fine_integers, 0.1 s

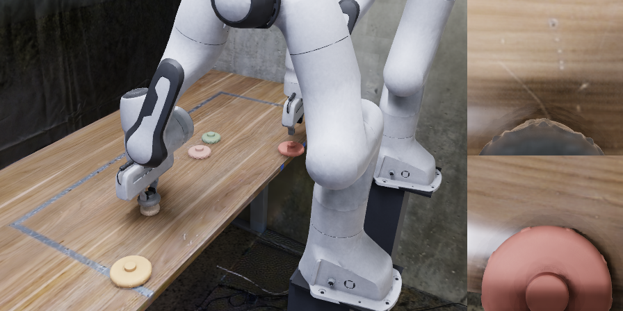R 296 -211 99, 0 0 -100, 13 -99 0, 76. L 498 279 59, -1 0 -100, 5 -100 0, 21. Camera -216 1042 757, 44 -75 -50, -86 -51 0
29614,-21112,9875,31328,2002,58,7596,49776,27892,5883,-31384,-791,86,2075

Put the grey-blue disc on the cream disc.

29627,-21091,9852,31328,2002,61,7774,49772,27891,5412,-31376,-794,77,1646
